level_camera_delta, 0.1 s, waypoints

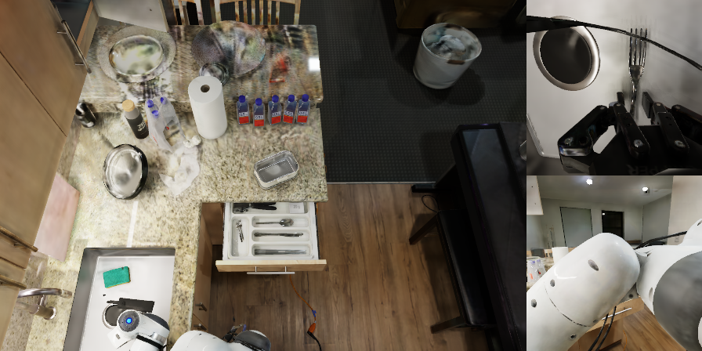R -507 1710 161, -20 98 1, 98 20 -8, 28. Camera 1585, 0 89 46, 100 -1 0

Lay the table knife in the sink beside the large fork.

R502447500500500501499
